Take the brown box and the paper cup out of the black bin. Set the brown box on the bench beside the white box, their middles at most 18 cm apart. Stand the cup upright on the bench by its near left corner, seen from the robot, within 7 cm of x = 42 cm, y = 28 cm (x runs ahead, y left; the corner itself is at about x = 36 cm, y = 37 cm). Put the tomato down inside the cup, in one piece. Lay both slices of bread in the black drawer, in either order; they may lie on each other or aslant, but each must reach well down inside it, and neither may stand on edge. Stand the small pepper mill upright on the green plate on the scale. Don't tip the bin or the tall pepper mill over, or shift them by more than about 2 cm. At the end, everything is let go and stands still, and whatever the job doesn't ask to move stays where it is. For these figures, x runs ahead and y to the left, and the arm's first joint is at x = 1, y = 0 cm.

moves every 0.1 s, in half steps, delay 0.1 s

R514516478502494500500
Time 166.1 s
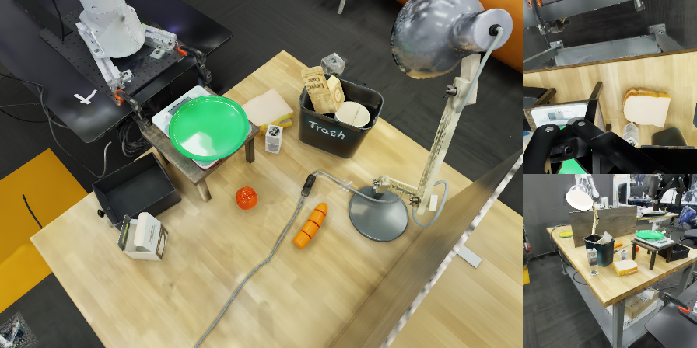C563 R462610432495599487582512556088e356534490

R529530457504486502500
R541544437506480502500
R546554423508476504494
R550558415508476506494
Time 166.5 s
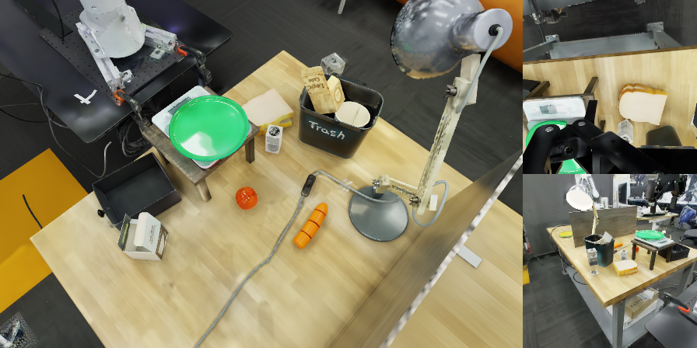C563 R465614428496599488579510561088e359532488

R552556415508476506495
R556552415508474506500
R558548417508474506500
R560548415508474504500
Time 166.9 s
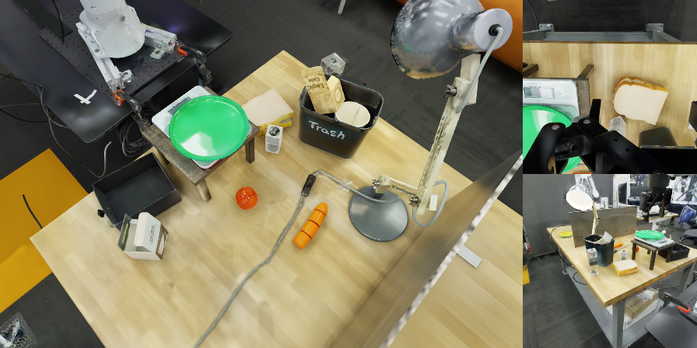C563 R471623417496600491571509570082e371525479

R560548415508474504494
R560548413506474504494
R560550413506474504495
R547534433504482504500
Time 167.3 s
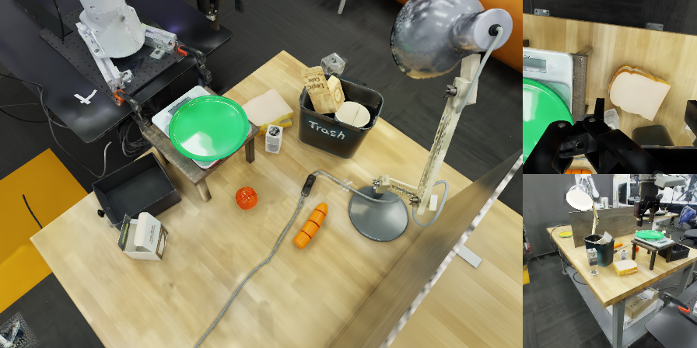C563 R478630407497600494562507578076e383521468

R547536433506482504500
R549536429504480504500
R552540421504476504500
R556548413506474504494
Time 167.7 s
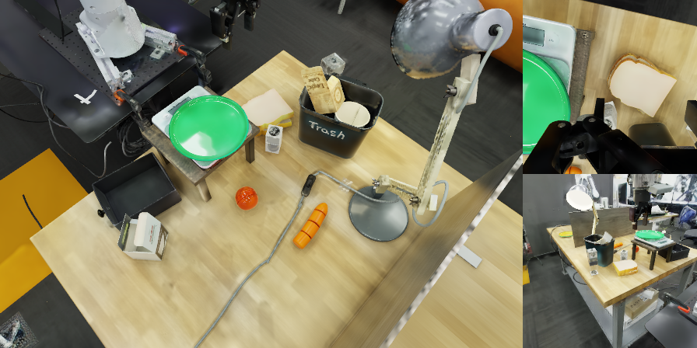C563 R484636399496600496555506584076e393521458

R558552411506474504494
R560556409506474502500
R562556409506474502500
R562556409506474502500
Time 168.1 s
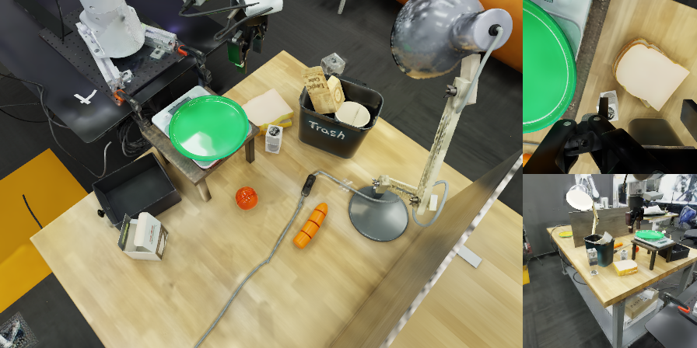C563 R490643389495600498544504590070e404523448

R560554411506474504500
R556560415506476502496
R554566421504478502500
R549566429504480502500
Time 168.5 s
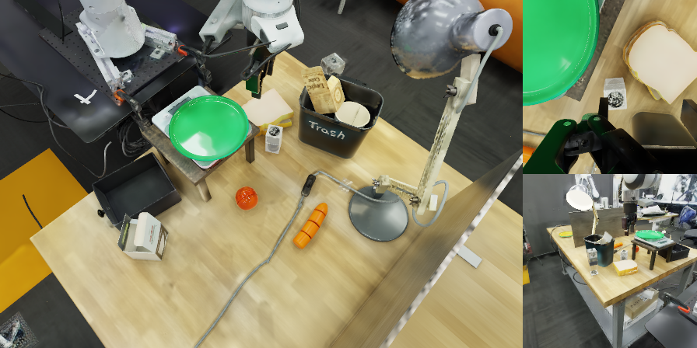C563 R497651379494600501534501594068e414527437

R537548445502486502500
R529546457500490500500
R523540468498494500500
R517538472
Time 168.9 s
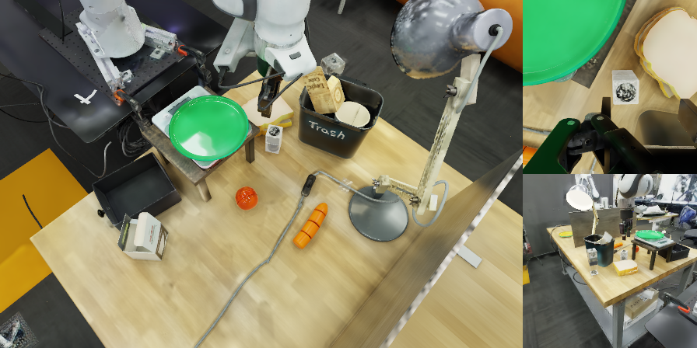C563 R502660373493600503528499596065e421533429

R516534476
R514530476
R514524478
R512520478
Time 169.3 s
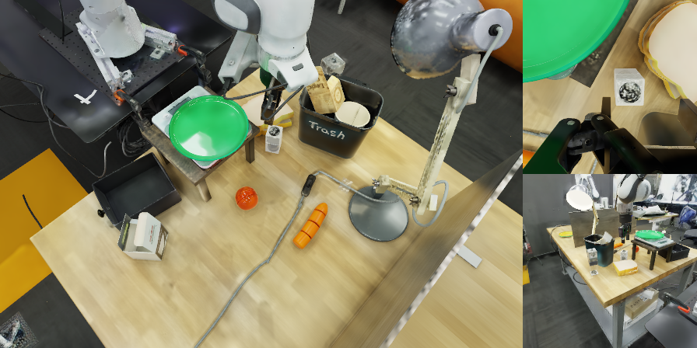C563 R503665372493600503528499596065e423535426

R512518478
R510518478
R510518480
R510514480
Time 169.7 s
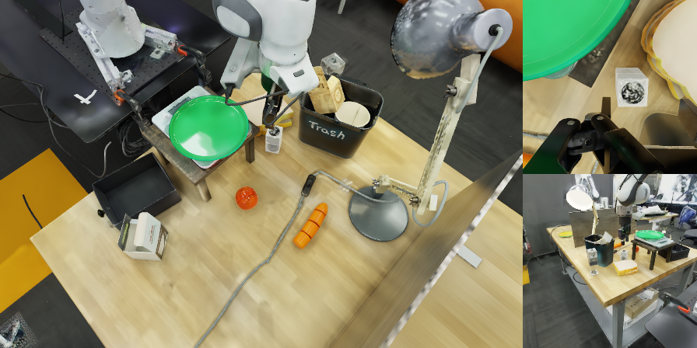C563 R503668371493600503527499596065e425537425

R510508482
R508502482
R508500484
R506498484
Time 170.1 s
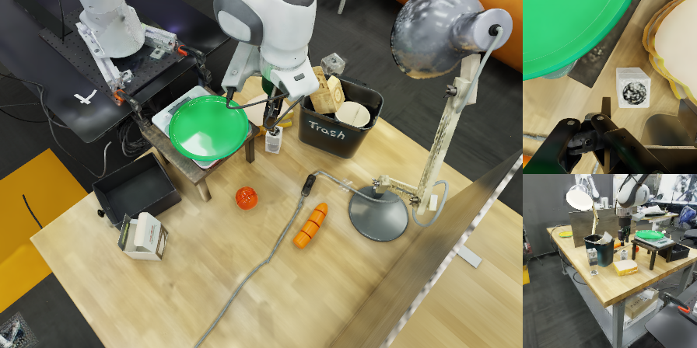C563 R504670371493600503527499596065e425538424

R506500486
R504502492
R502502496
hold
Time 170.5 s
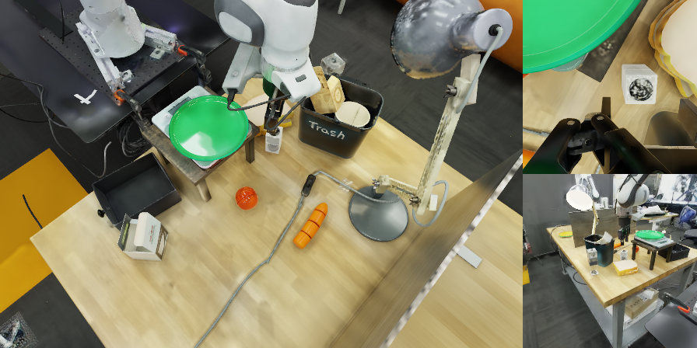C563 R504670369493600502527500596065e426538423

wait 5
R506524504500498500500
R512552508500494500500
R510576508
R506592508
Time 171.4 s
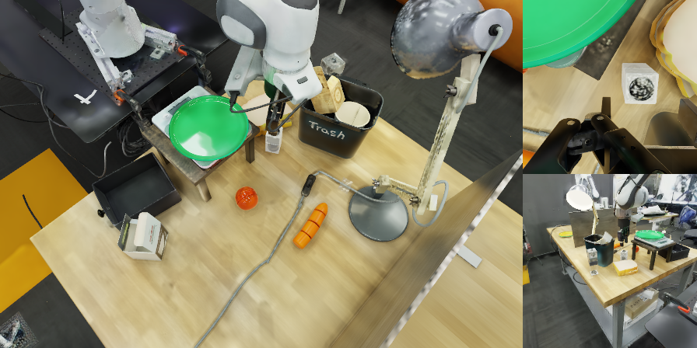C563 R505673369493600501525500597065e427540422

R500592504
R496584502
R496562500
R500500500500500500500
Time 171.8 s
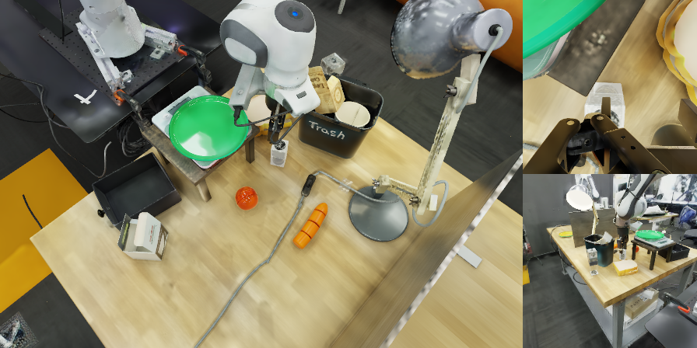C563 R506683370494600501524501597066e431544419

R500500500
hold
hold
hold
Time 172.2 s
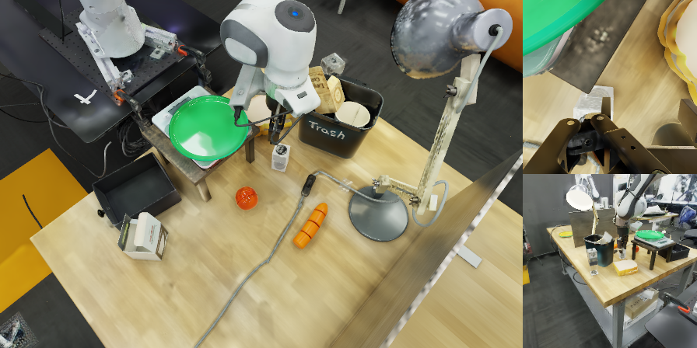C563 R506683369494600500524501597066e431544419

hold
R498480500
R500456496
R504448478
R503446466502502500500
R501454464
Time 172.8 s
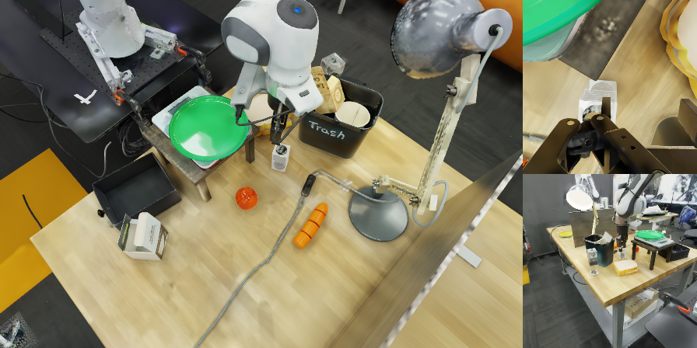C563 R508680367495600499524502597066e431544419

R499470464504502500500
R497482468506502500500
R499492474506502498500
R502498478506502498500
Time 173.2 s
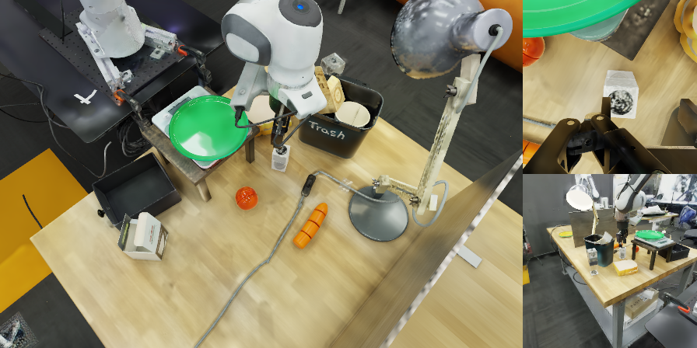C563 R508676361495600498526503597066e430544419

R504502484506500498500
R506502486508500498500
R508502486508500498500
R506502484508502498500
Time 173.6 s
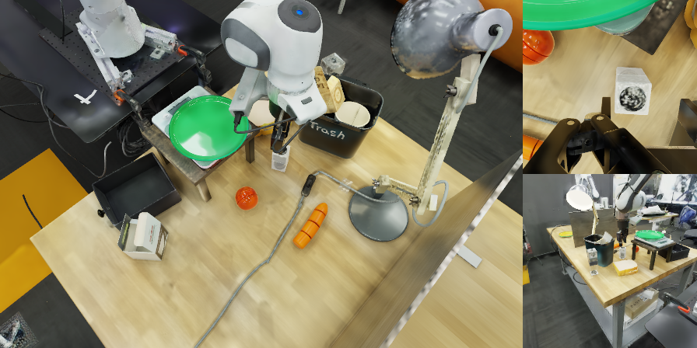C563 R508676358496600498527503596066e430545417

R504500490508500500500
R502500496508500500500
R502498500508498500500
R502498504506498500500
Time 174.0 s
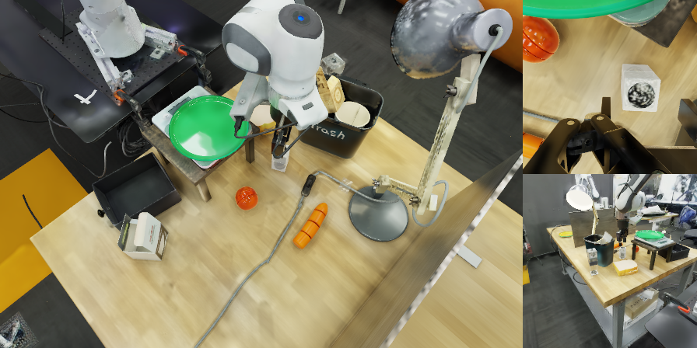C563 R509676356496600498528503596066e431546416

R500496504506498500500
R500496506506498500500
R500498504506500500500
hold
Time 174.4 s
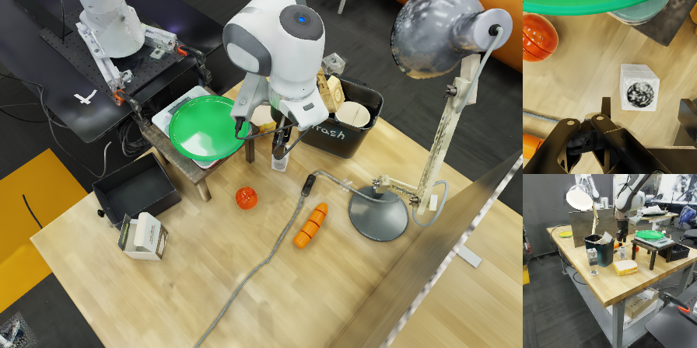C563 R509676356496600500528501596066e431546416

hold
hold
hold
hold
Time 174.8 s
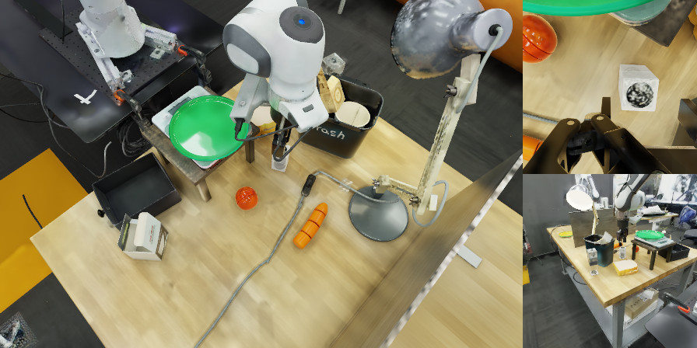C563 R509676356496600501528500596066e431547415

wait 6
R500524500
R502548500500504500500
R502566500
R502576498
R504564494496504496500
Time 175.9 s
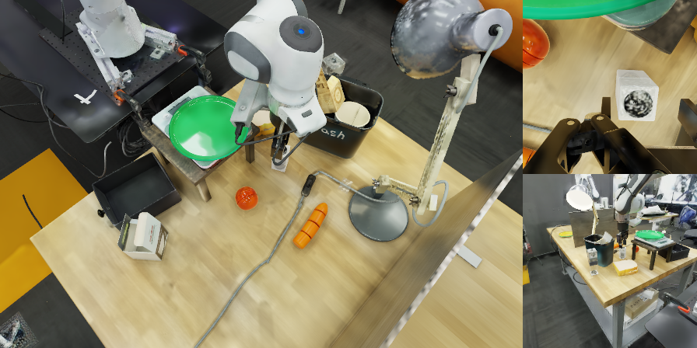C563 R508681357495600503528498596066e432549414

R504548492496504496500
R504526490494504498460
R504510490494504498460
R506502490494502498460
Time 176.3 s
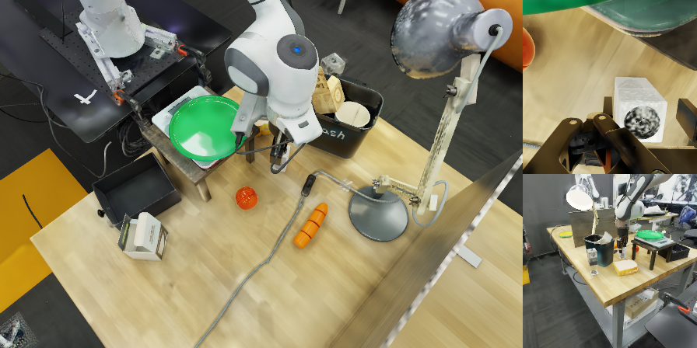C563 R508689358496600504528497596058e434552412

R504500490494502498460
R504500490494502498460
R502502492494502498462
R502502492494502500462
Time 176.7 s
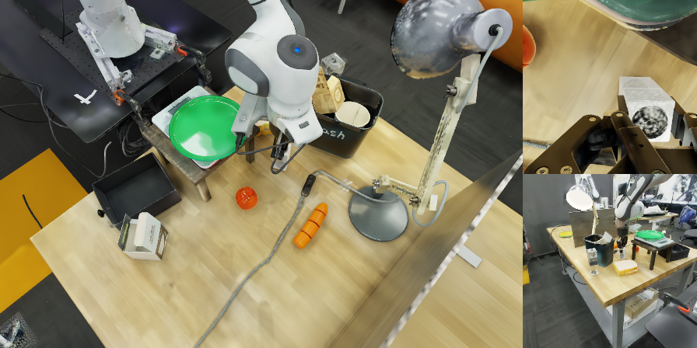C563 R509689358496600504529498596039e434553412

R498502494496502500462
R498502496
R498502498
R496502498
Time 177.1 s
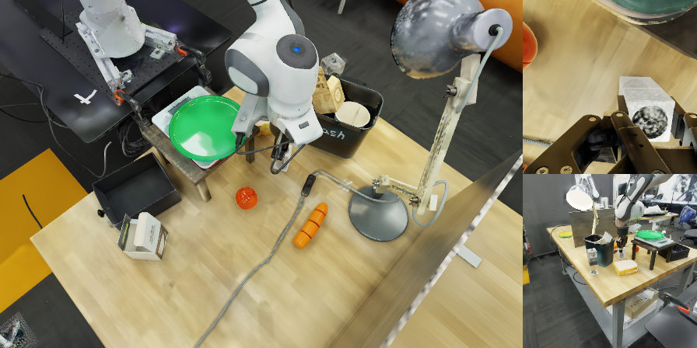C563 R509689357497600503530498595039e434553412

R496502500
R496464500
R496426502
R496380502
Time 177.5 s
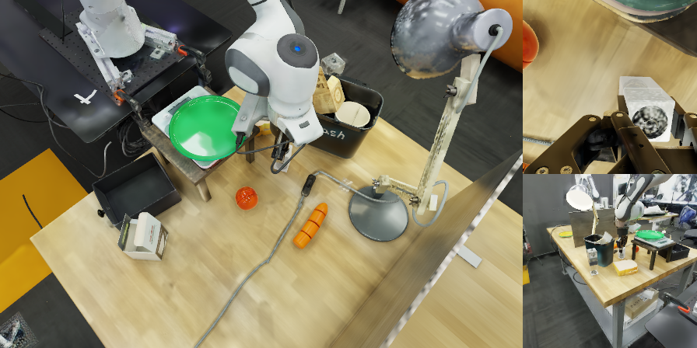C563 R510688356497600502530499595039e434552412

R492342506
R482320512
R480360518
R474364523
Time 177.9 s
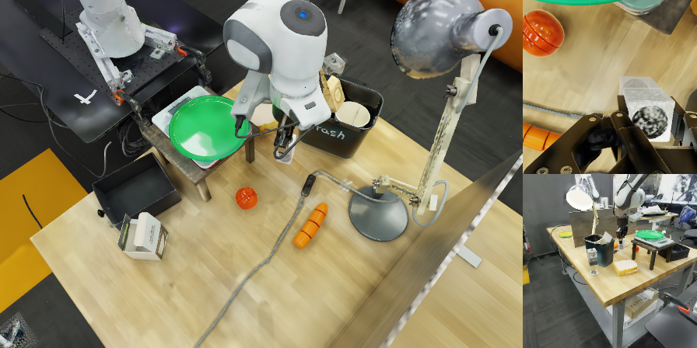C563 R510670354497600499530502595039e430545417

R462372525508500502490
R452366523508498502490
R426360521508498500490
R404358524508496500490
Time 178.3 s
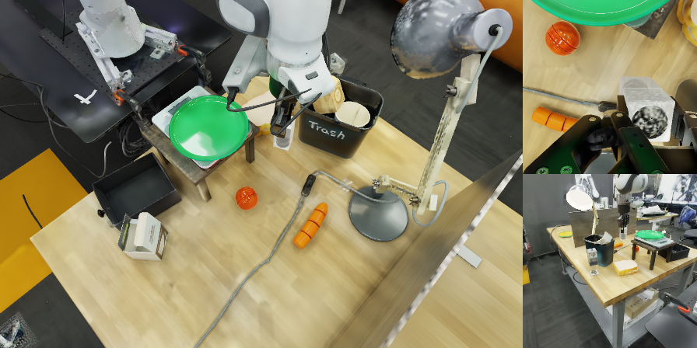C563 R507652353496600498531503595039e423537423

R419396528508496500490
R441436531508496500490
R467472535508496498490
R483492534510496500490
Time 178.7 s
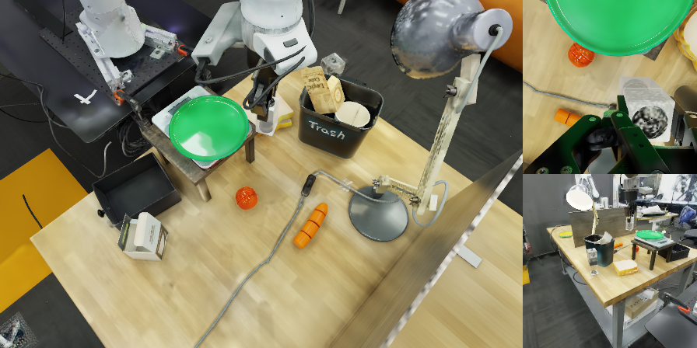C563 R498637352496600497532504595039e416531429

R489498528510494500490
R492494520508496500490
R494490510
R496488504
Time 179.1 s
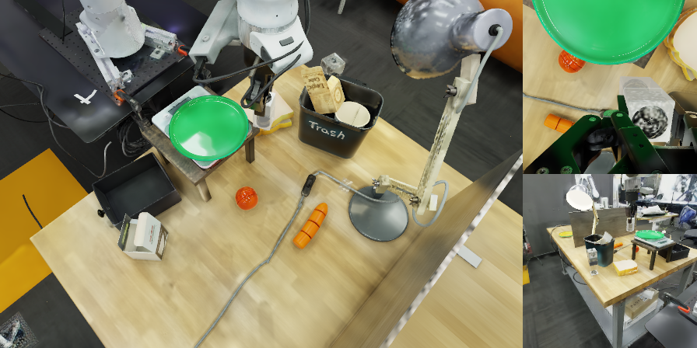C563 R497638356496600501530500595039e414530430

R498490502
R500496500
hold
hold
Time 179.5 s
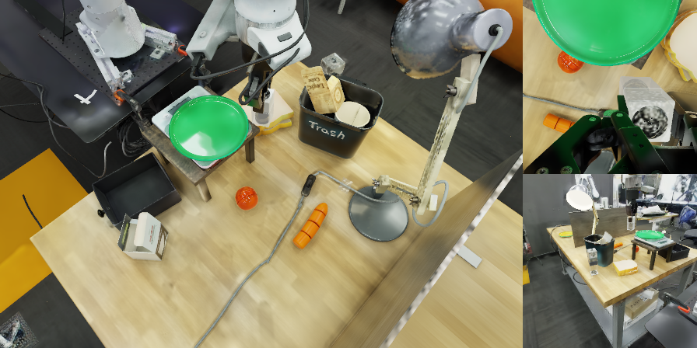C563 R496636356496600502529500596039e414529430

R500504498
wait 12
R472498497500510498490
R444494497498520498490
R422492498498526498490
R406486502498532498490
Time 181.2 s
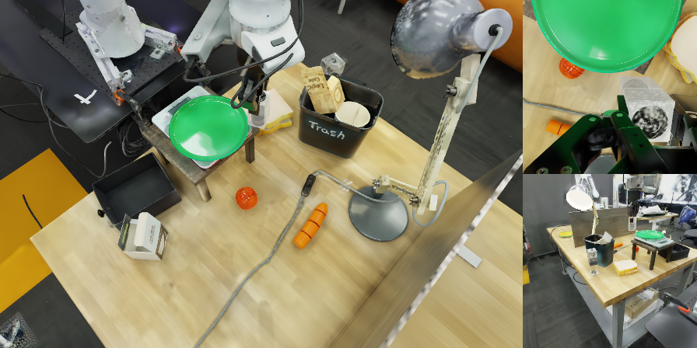C563 R493637355496600503534499594039e412529431

R398480508498534498490
R402478512496534498490
R404482514496532498490
R410490516496532498490
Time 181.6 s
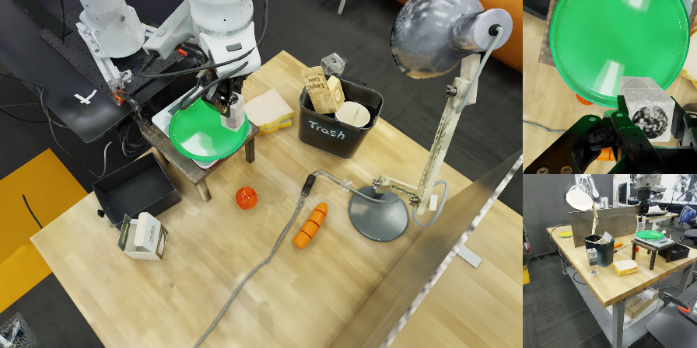C563 R479636354496600504548499588039e407526435

R420494516496528498490
R444496515496522498490
R466510513496514496490
R484520512498508496490
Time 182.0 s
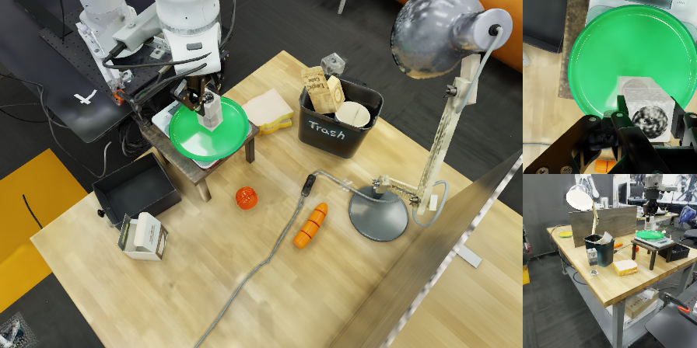C563 R468635354496600504558499582039e402524439

R492526510
R494526508
R496524504
R498522502
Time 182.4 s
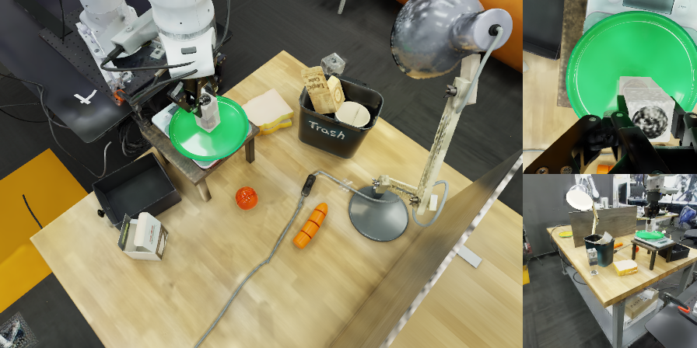C563 R467639355497600504559499581039e402523439

R500520500
R500520500
R500520500
R500516500
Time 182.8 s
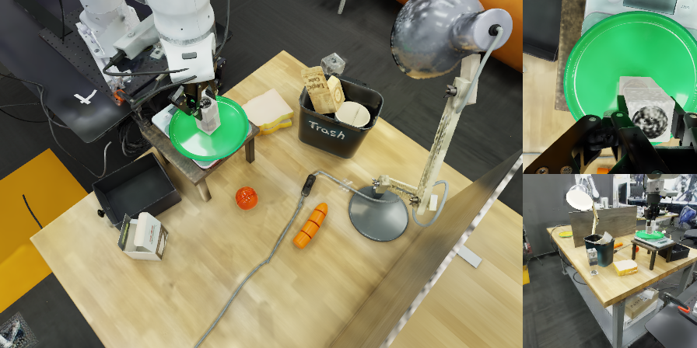C563 R467641356497600504559499581039e402524439

R500512500498502498528
R500506500498502498528
R500504500498502500528
R500502500498502500520
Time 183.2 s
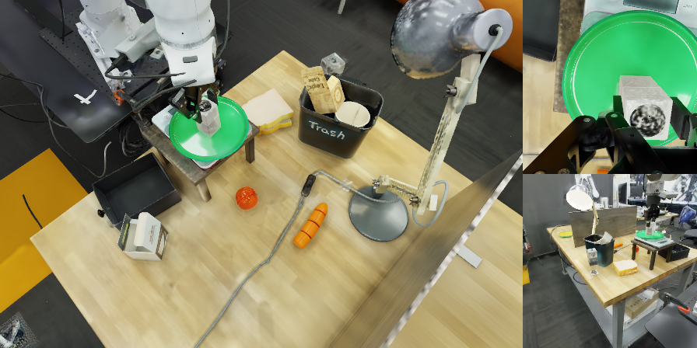C563 R467643356497600504559499581051e402524438

R500502500498502500510
hold
hold
hold
